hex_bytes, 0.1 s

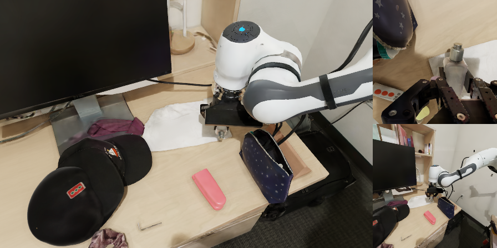R 106 636 480, 0 100 8, -100 0 4, 31. Camera 686, 0 79 61, 100 0 0

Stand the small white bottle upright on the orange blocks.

83483F7AF82487165AC93
